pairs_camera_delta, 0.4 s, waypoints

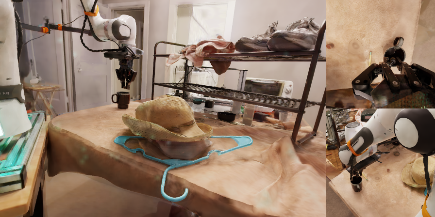R -206 -121 953, -8 96 26, -84 -20 50, 31. Camera 245, 7 -97 -23

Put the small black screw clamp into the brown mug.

position x=-10 y=-3 z=+11 rotation rx=-1.4 ry=+3.6 rz=+0.3 grip=-30
